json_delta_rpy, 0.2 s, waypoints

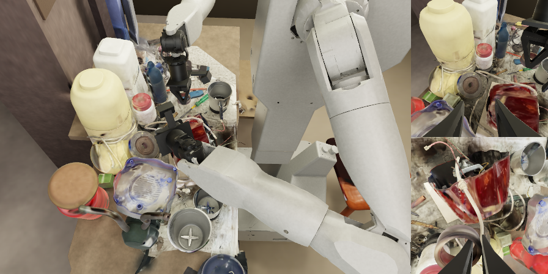R 361 41 299, -11 32 -94, 14 94 31, 10. L 402 207 372, 44 -74 -51, -86 -51 -1, 36. Camera 270 739 1152, 1 -54 -84, -100 -2 0

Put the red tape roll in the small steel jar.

{"right": {"position": {"x": -10.9, "y": 49.2, "z": -1.2}, "rotation": {"roll": -0.8, "pitch": -1.3, "yaw": -2.4}, "grip": 0.00}, "left": {"position": {"x": 16.7, "y": 27.5, "z": 0.5}, "rotation": {"roll": -0.4, "pitch": 0.0, "yaw": 6.0}}}
